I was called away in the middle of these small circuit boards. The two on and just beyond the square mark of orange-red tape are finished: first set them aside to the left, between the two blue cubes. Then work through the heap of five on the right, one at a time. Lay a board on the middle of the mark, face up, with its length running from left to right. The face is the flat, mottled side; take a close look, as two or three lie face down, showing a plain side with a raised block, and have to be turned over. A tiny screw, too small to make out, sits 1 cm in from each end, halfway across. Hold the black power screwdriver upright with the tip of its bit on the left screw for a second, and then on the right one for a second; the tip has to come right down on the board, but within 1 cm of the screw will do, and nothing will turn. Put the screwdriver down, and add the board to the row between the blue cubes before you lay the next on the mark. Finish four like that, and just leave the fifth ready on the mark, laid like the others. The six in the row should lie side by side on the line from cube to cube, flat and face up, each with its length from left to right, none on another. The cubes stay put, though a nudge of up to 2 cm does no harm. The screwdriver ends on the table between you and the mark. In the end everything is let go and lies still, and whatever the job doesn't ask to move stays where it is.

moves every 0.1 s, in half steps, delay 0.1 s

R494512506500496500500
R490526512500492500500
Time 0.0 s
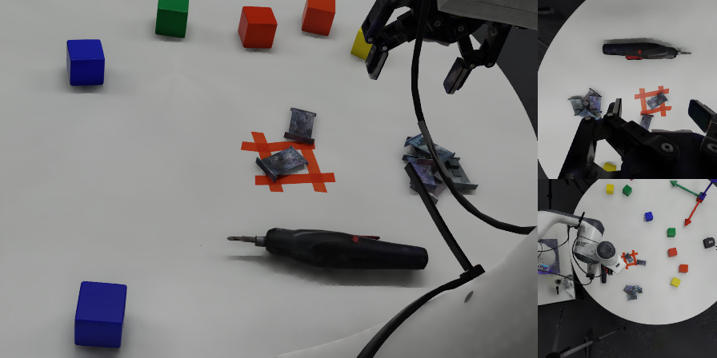C544 R564615407493600496400493494084e550502301

R473562531502478498500
R459594547504468498500
R444626563504458496500
R436646570504452496500
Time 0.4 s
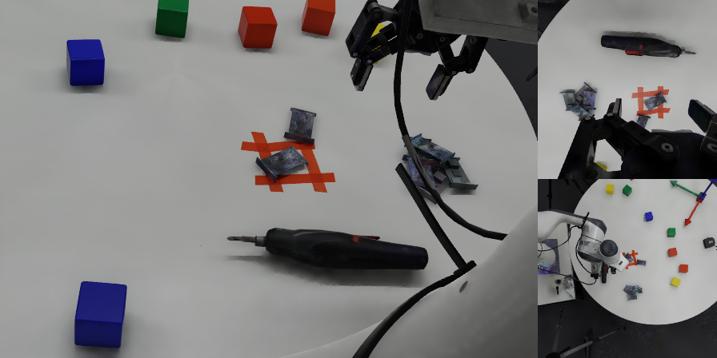C544 R561622410495600497401495484084e549504307

R436654576502448496500
R436656582502448496500
R440650588504448496500
R442646593504450498500
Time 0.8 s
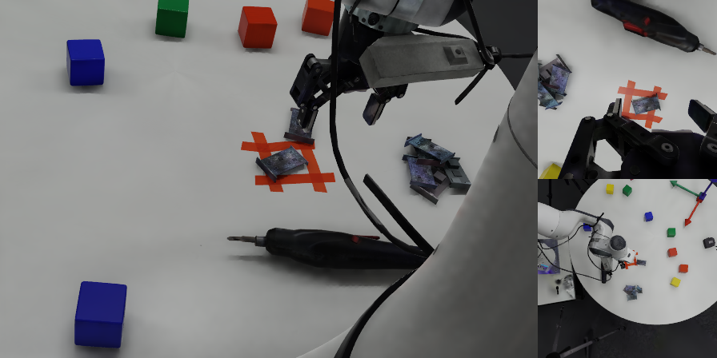C544 R550645419498600498409498459084e544509325

R452632583504458498500
R460618573504464498500
R477592555502476500500
R487570542502486500500
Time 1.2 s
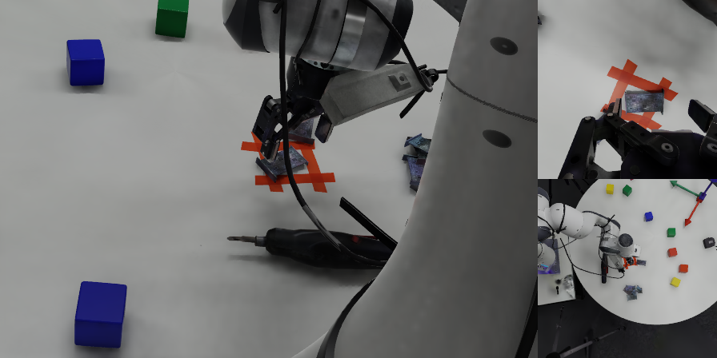C544 R543665427501600499419500441084e540520342

R495544532502494502500
R497526524
R497510520
R498502518
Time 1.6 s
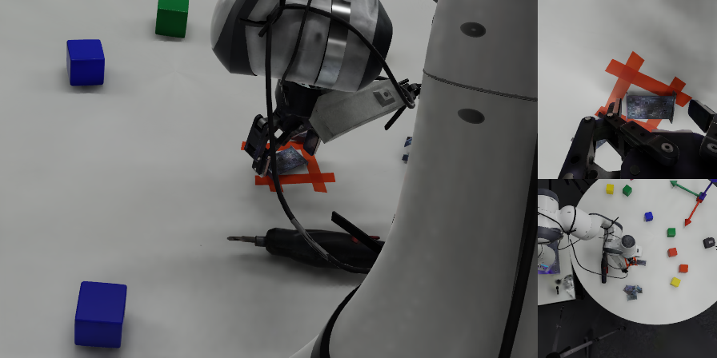C544 R542673429501600499422500438084e539525348

R496498518
R496498516
R498500514
R500502508
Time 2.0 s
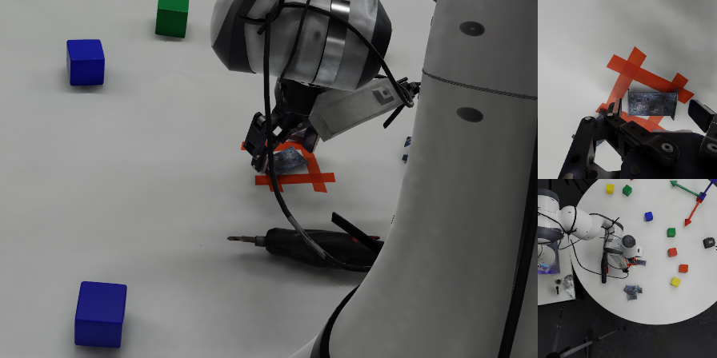C544 R542673431501600500422500437084e539526349

R500502504
hold
hold
hold
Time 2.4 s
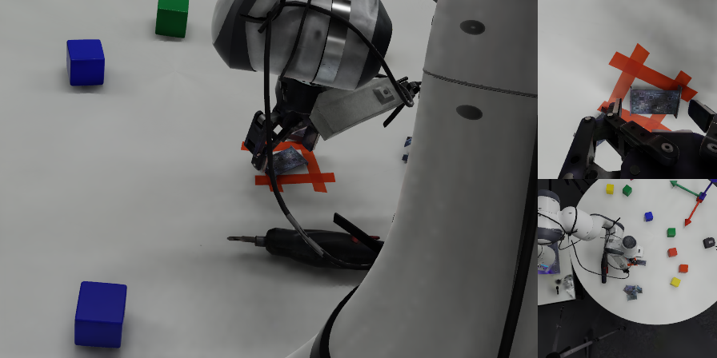C544 R542673432500600500422500437084e540526349

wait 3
R502500498
R502502498
R502504498
R502508498
R502508498
R502508498
R502506500500500500460
R502504500500500500460
R502504500502500500460
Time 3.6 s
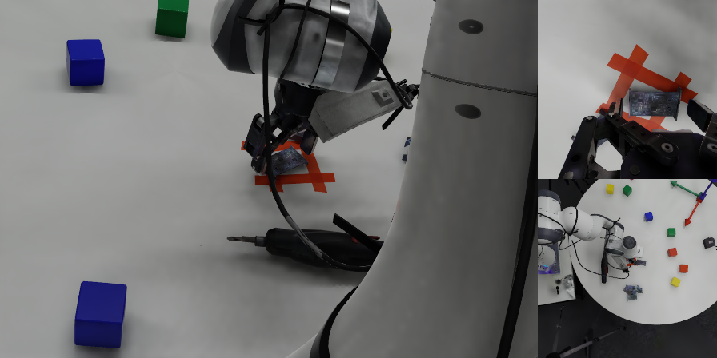C544 R542674431500600499422499437078e540527349

R502502502502500500460
R502502500500500500460
R500502500500500500460
R500502500500500500460
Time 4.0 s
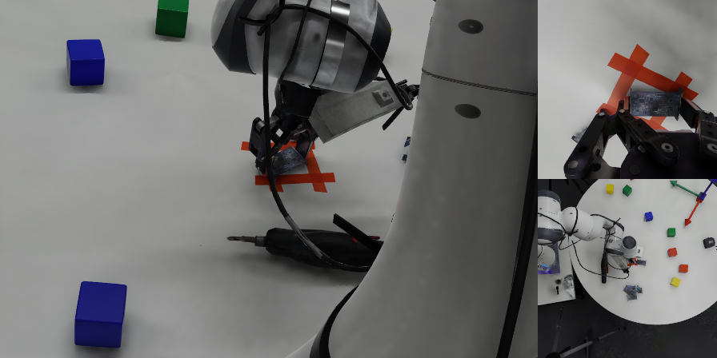C544 R542674431500600500422500437064e540527349

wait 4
R500488500
R500472500
R494440502
R488408502500502500490
R454406503498510500490
R422416502498516498490
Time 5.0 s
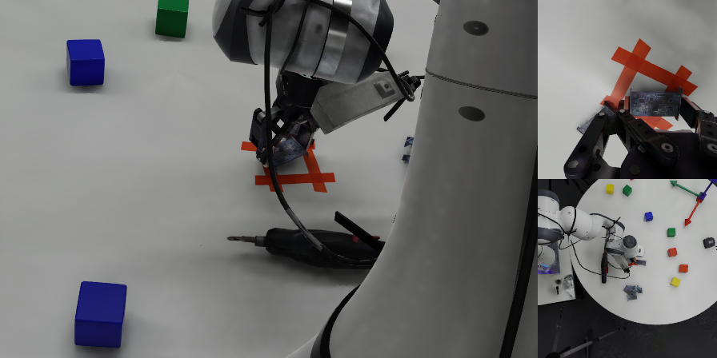C544 R541668434499600501421500438064e539525347

R376442507496526498490
R348466510496530496490
R333482518494534496490
R333490524494536496490
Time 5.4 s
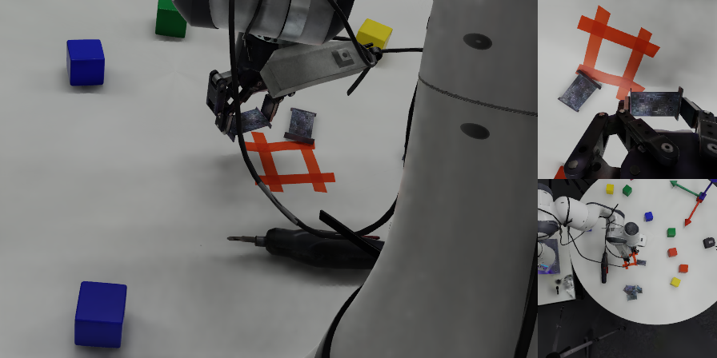C544 R523662436498600502415499447064e534523345

R339496532494538494490
R343500536494540494490
R345502540496540494490
R345502542496538494490
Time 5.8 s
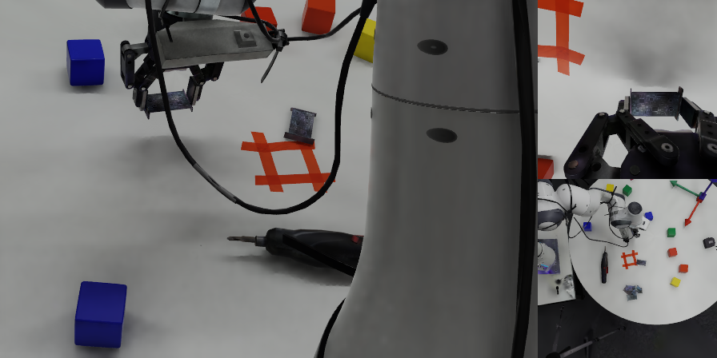C544 R493661440497600501406497465064e522528347

R365510538496534492490
R387518535496530492490
R431534528496522492490
R465546521496516492490
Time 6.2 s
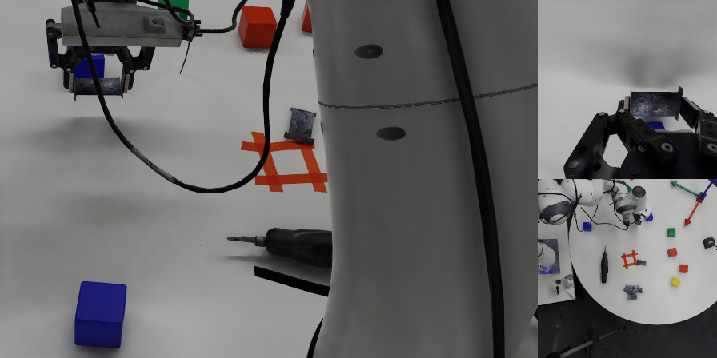C544 R474663444497600501403497477064e515535349

R492550516498510492490
R502550510498508494490
R500534508500506494490
R498522508500504496490
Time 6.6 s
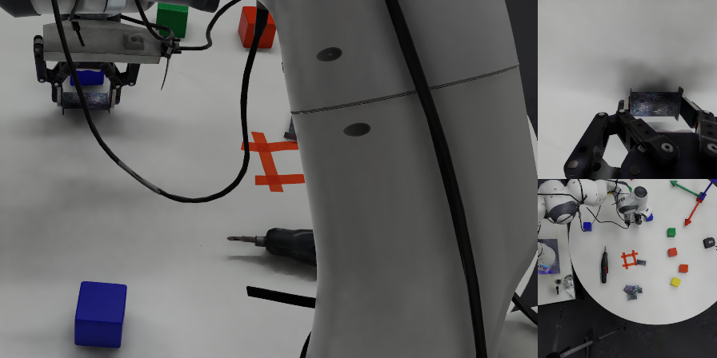C544 R472672445498600500402498480064e511542353

R496506508500504496490
R496498508
R496498506
R498498506
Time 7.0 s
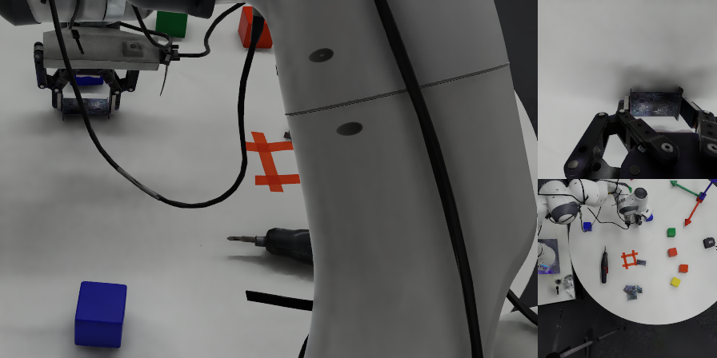C544 R472674445498600500402498480064e511544354

R498498506
R498498504
hold
hold
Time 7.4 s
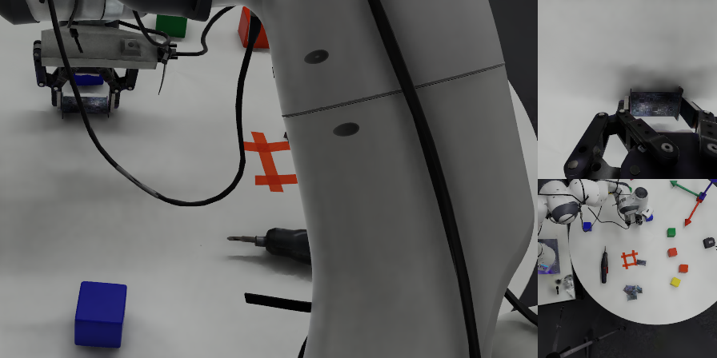C544 R471674446499600500402499481064e510545354

hold
hold
R502498496
R502498496
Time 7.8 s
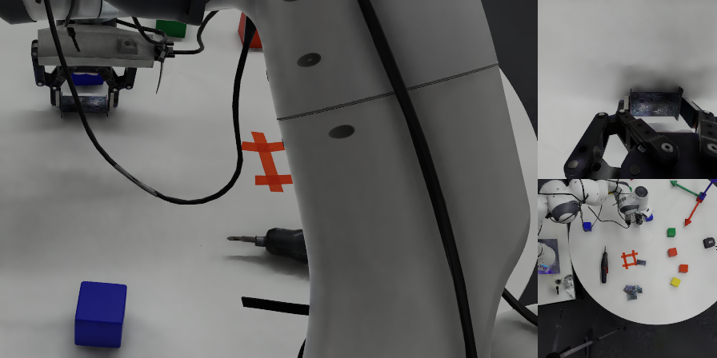C544 R471674446500600500402500482064e510545354

R502498496
R502498496
R502498496500500500521
R502498496500500500521
R502498496500500500521
R502498498500500500515
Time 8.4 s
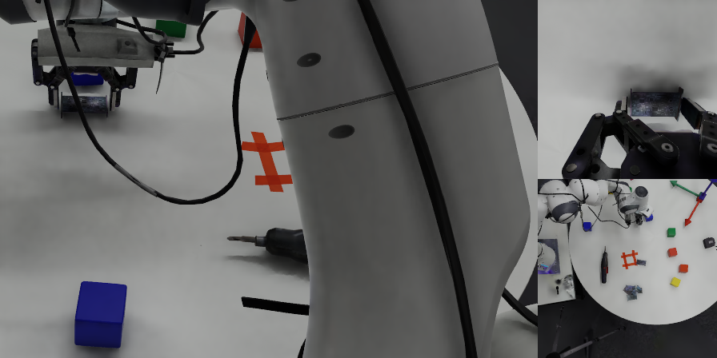C544 R471674446500600500402500482078e510545354

R502498498500500500507
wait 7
R502484498
R502470498
R508440498500498500500
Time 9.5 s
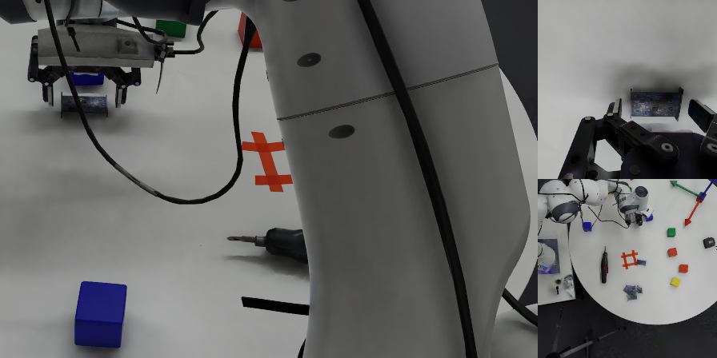C544 R471673446500600500402500482085e510544353

R514414496500494500500
R546422497500480500500
R576440496500464500500
R622470499498446498500
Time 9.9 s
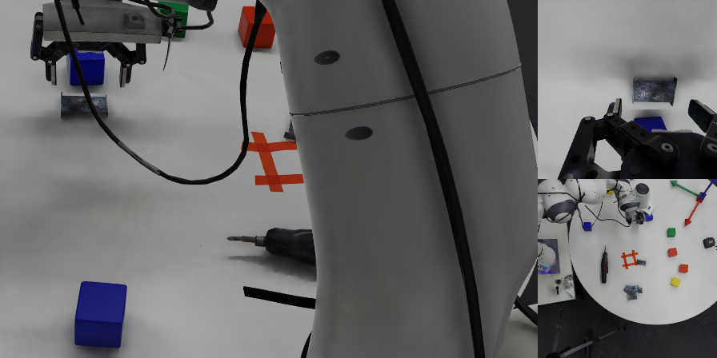C544 R473664447500600500402500478085e512540352

R652494502498432498500
R666506504498424500500
R664508506500420504500
R658506508502418504500
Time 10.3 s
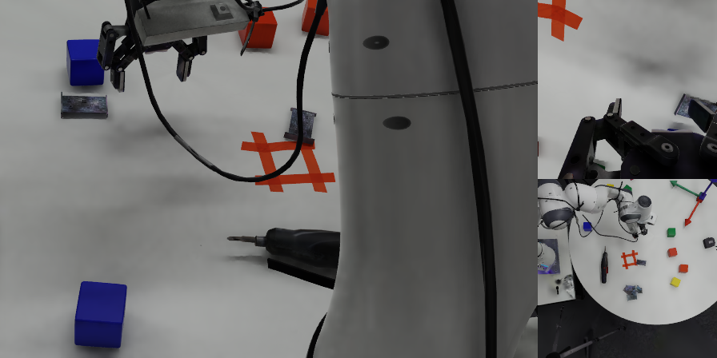C544 R497663449502600498414501450085e522535352

R654504508504416504500
R650502510504416504500
R648502512504414504500
R644502514504416504500
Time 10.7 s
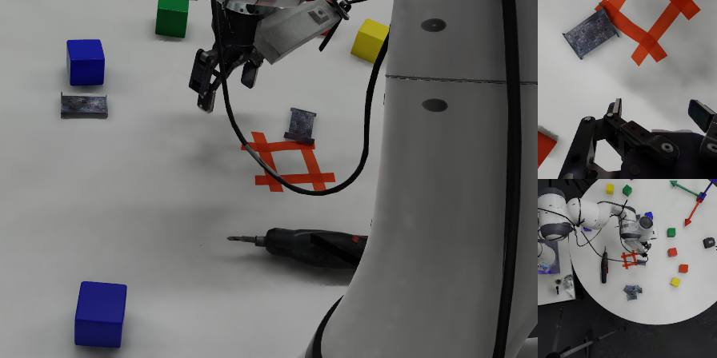C544 R526665450502600498444499417085e536533354

R642504516504420504500
R614512515504432504500
R586520516506444504500
R544534515506462502500
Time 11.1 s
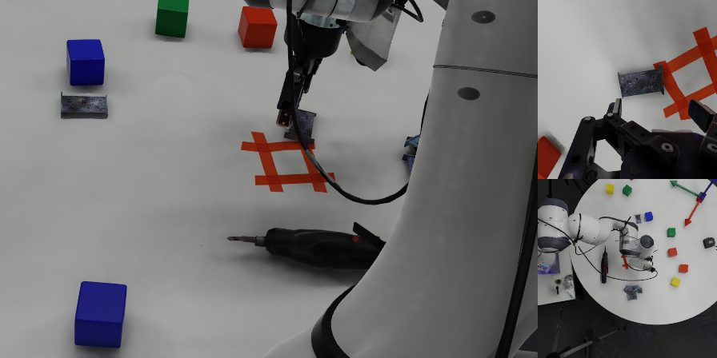C544 R546666451501600497472498404085e545533355

R512544516506476502500
R494544516506484502500
R488538518506488502500
R491524520506492502500
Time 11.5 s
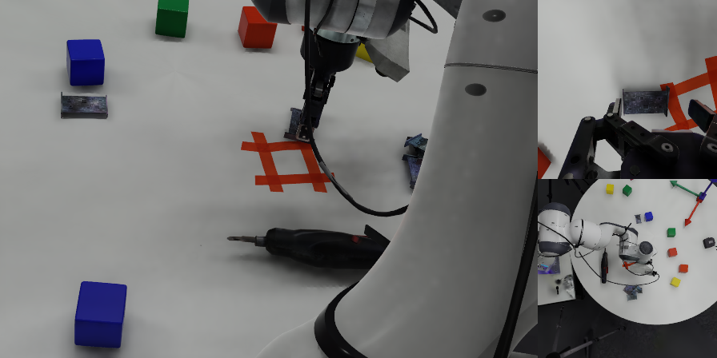C544 R550671450501600497482498402085e548535357

R495514522506494502500
R497506522506494502500
R497504522506494502500
R497504522506494502500
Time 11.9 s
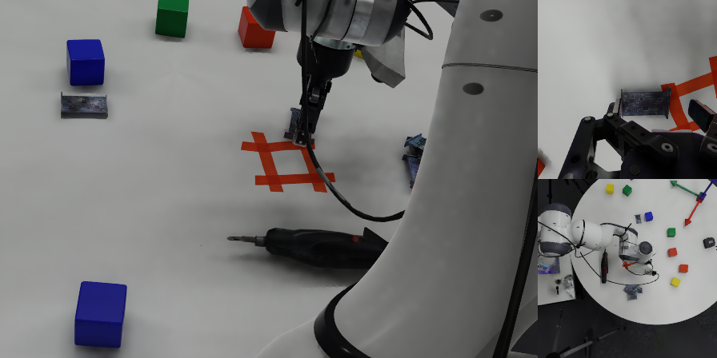C544 R550672450501600497483497402085e549536357

R497504522506494502500
R499506520504494500500
R502506516
R502506512
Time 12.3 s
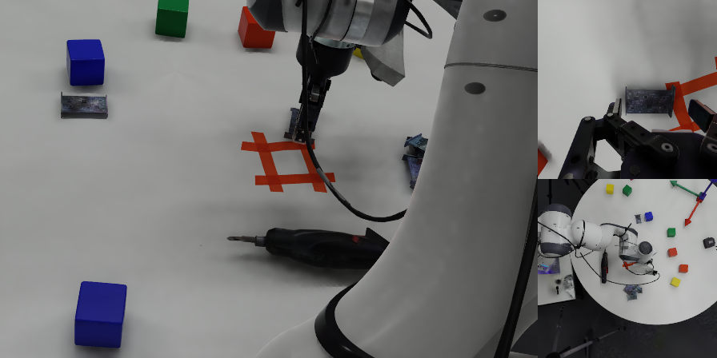C544 R550672452500600499485500401085e549537358

R500504508
hold
hold
hold
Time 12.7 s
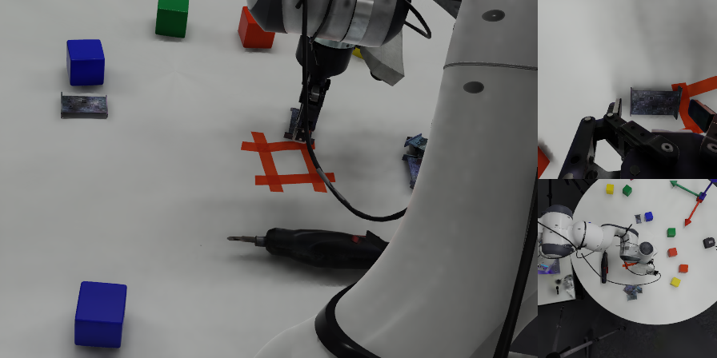C544 R550673453500600500486500401085e549538358

hold
R500498496
R500498496
R500498496
R500498496
R500498496
R500498496
R500500496
R500500496
R500504496
R500508496
R500508496
R500510496
R500508496500500500460
R500508496500500500460
R500506498500500500460
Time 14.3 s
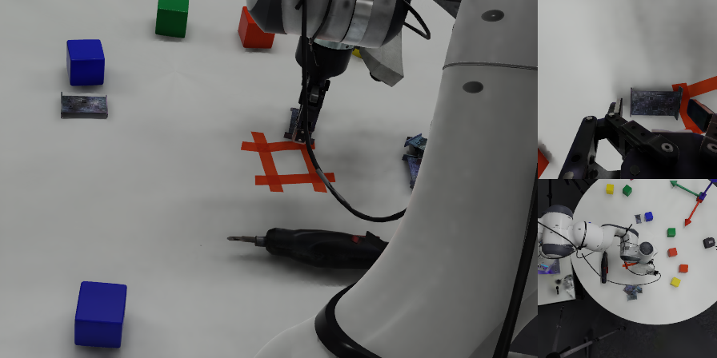C544 R550674453500600500486500401078e549538359

R500506498500500500460
R500504498500500500460
R500504498500500500460
R500504498500500500460
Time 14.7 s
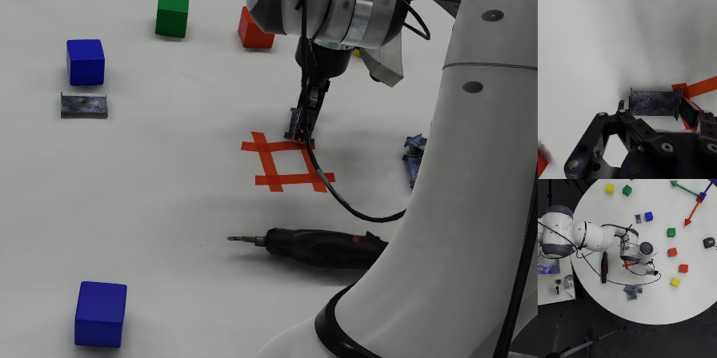C544 R550674453500600500486500401064e549538359

R500504498500500500460
R500504498
R500504498
R500504498
R500504498
R500490498
R500476498
R496444498500504500490
R492414496
R462406487500520500490
R433410474498534500490
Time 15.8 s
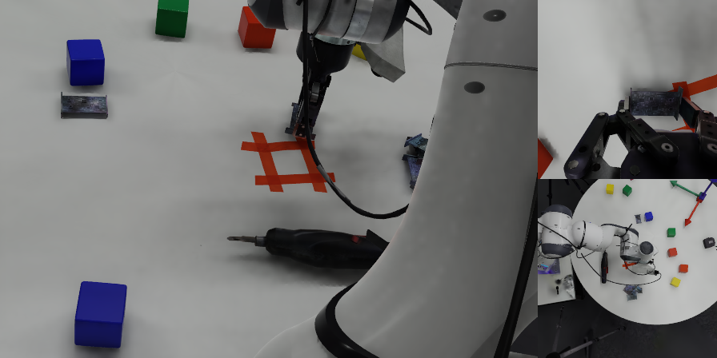C544 R549671454500600501485501401064e549536358

R387432457498552502490
R357454446498564502490
R342468440498574502490
R341474442498580500490
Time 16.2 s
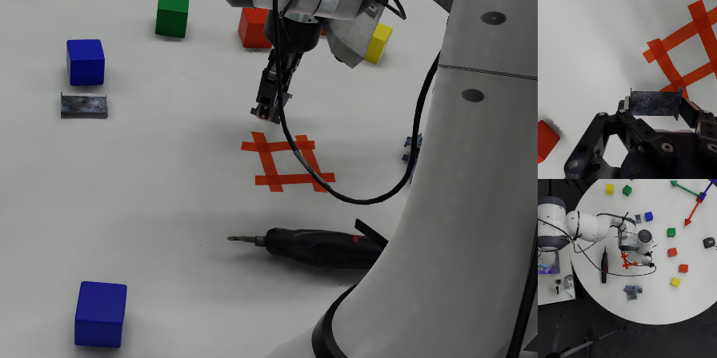C544 R533664450500600500462500407064e542531354

R345474446500582500490
R349472450500584500490
R351472452502584500490
R353472454502584500490
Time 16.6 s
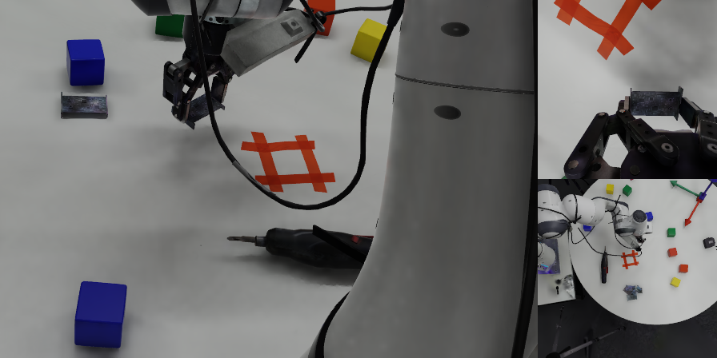C544 R508665442500600499430499429064e530529350

R355474454502582500490
R357476456502580500490
R381486467502568500490
R405496478502558500490
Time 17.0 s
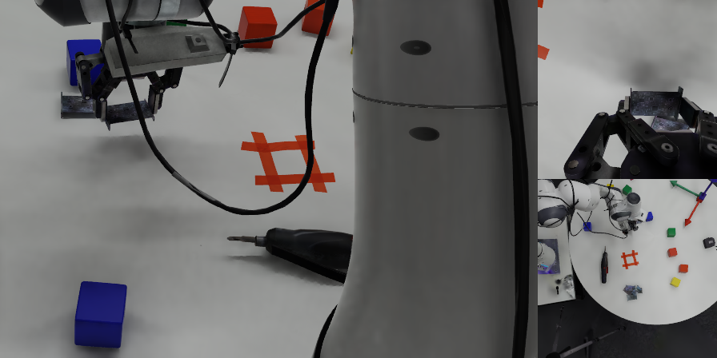C544 R484664434501600499408500461064e520529346

R442516492500540502490
R472534505500526502490
R490542516500516502490
R495544520500510500490
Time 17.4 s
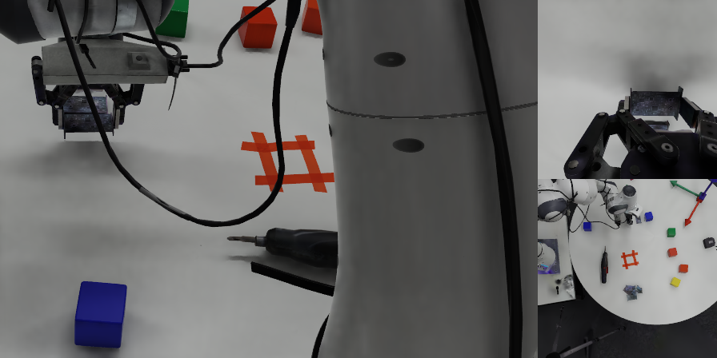C544 R475669430500600499402500478064e514531345

R491532520500508500490
R487518520502508502490
R485504520502506502490
R485500520502506502490
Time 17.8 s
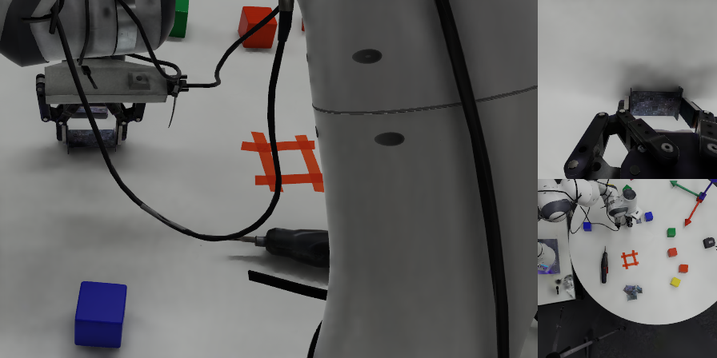C544 R476674430501600499402501479064e513534347

R485500520502506502490
R485500520502506502490
R485500520502506502490
R485500520502506502490
R488500516
R490498512
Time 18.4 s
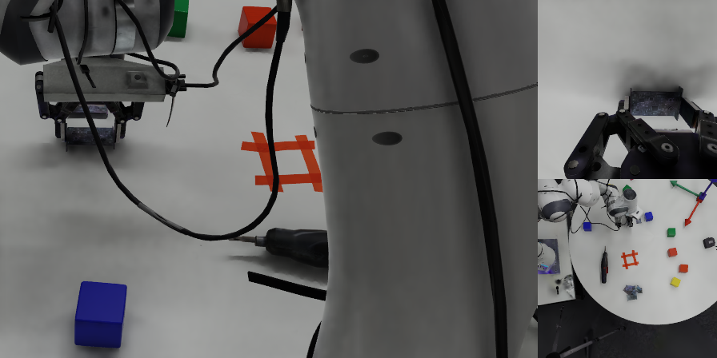C544 R475674431500600500402500481064e513535348

R494500506
hold
hold
hold
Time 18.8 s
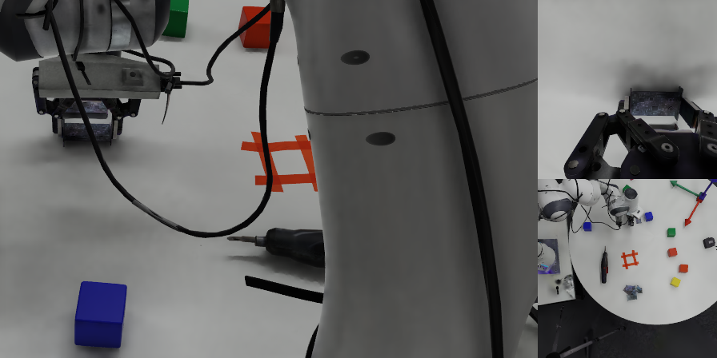C544 R474674432500600500402500482064e512535348

hold
R500498496
R500498496
R500498496
R500498496
R500498496
R500498496
R500498496498500500521
R500498496498500500521
R500498496498500500521
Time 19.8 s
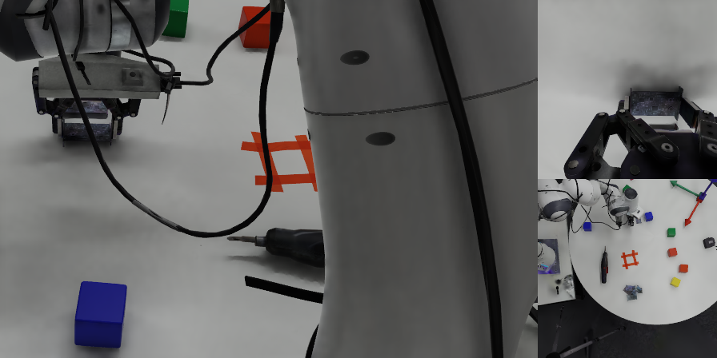C544 R474674432500600500402500482069e512536348

R502498498500500500515
R504496500500500500507
R504496502
R504496502
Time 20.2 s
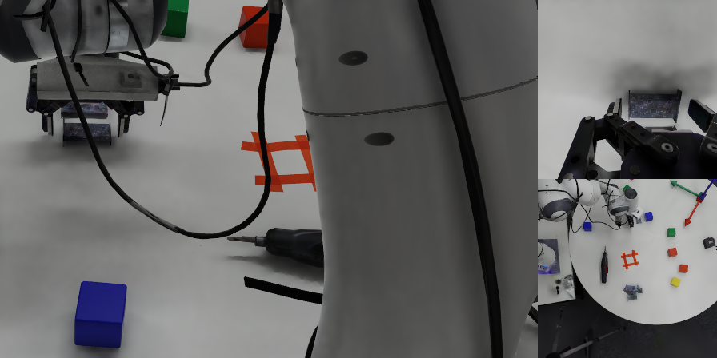C544 R474674432500600500402500482084e512536348

R504496502
R504496500
R502496500
R502496498
R502496498
R502482498
R502468498
R506436500
R512408498
R544412501500508498500
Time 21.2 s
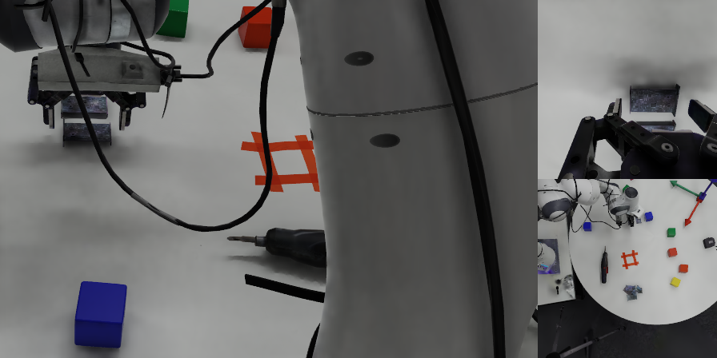C544 R474669433500600500402500483084e513533346

R574426500500514498500
R620456499498524496500
R652480498498532496500
R668492496498538496500
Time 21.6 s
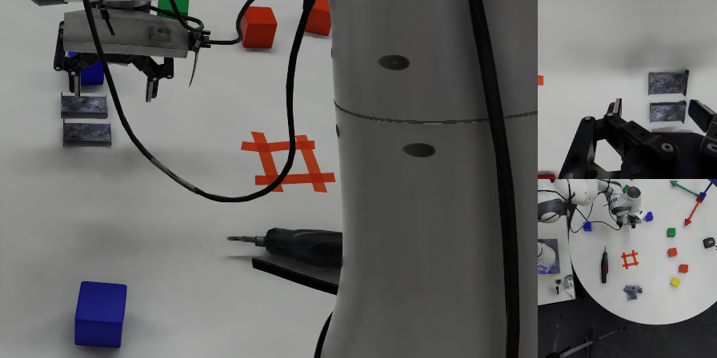C544 R488659436502600499400502492084e518528344

R672496496498540498500
R666494496498540498500
R660492498500540498500
R658490500500540498500
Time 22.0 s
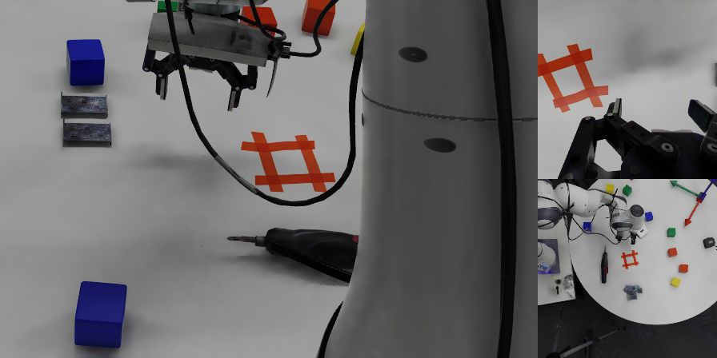C544 R516659439504600497401504512084e526525345

R656490500500542498500
R656492500498542498500
R656492500498542498500
R656494504498540498500
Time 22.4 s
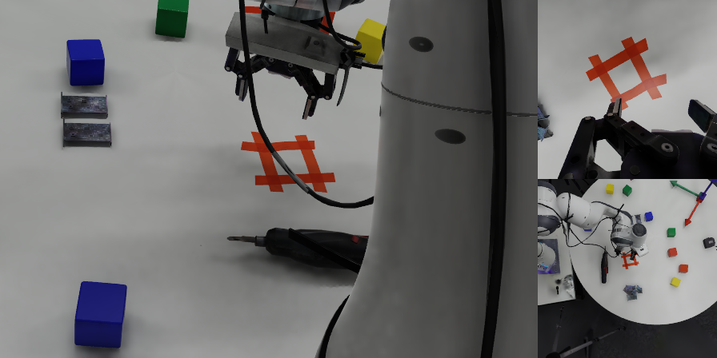C544 R542658440505600496406506532084e532525346

R654494510498540496500
R656496518498540496500
R655500524498540496500
R657506528498540496500
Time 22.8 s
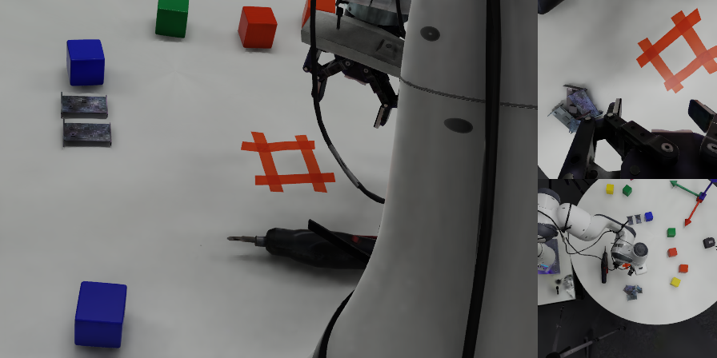C544 R565655441505600494413508548084e539525348

R659512530498540494500
R641518530498536494500
R623524529498532494500
R581538526498522496500
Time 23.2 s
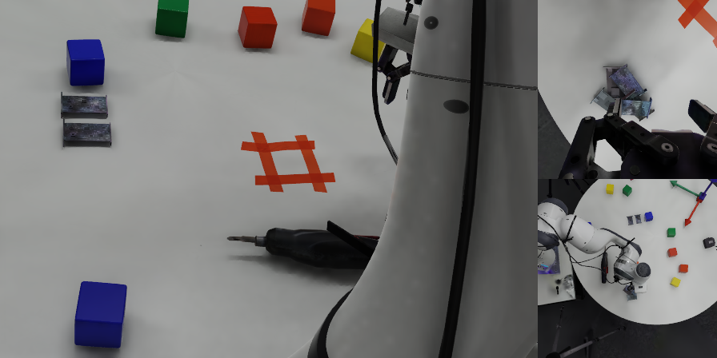C544 R591655443506599492425510565084e546530353

R547550523500514498500
R522550519500508498500
R508546516
R504532516
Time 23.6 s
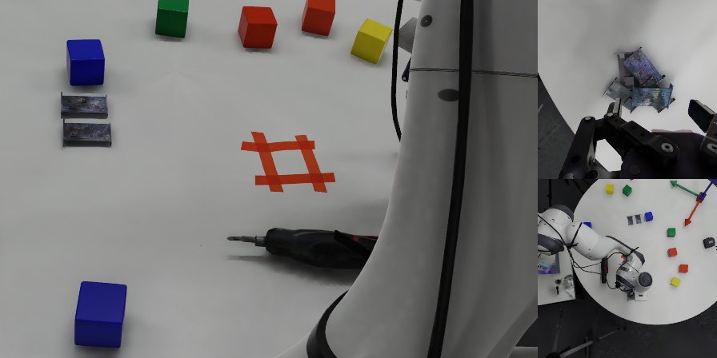C544 R597659444506599491428511569084e548534356

R504522516
R502514514
R502512514
R502510512
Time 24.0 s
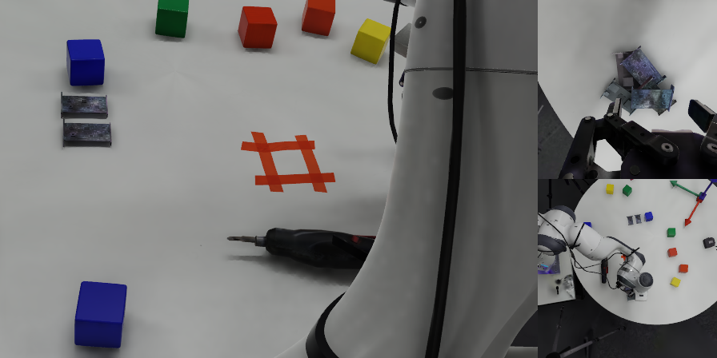C544 R597661445506599490429511569084e548536358

R504510508
R504506504
R502502502
hold
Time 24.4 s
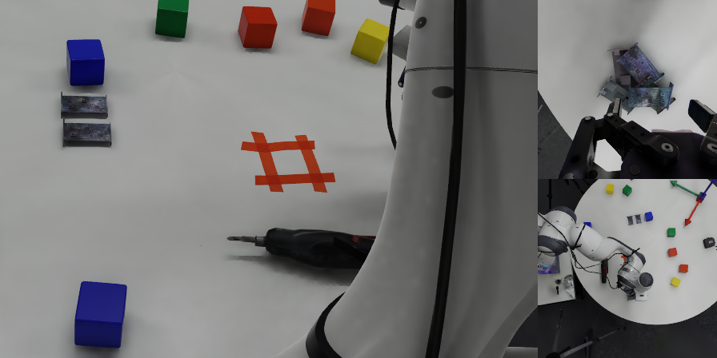C544 R597663446507599491429511570084e549537358

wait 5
R500504496
R500508496498500498500
R502520496496500496500
R502530496494500494500
R504540496494500490500
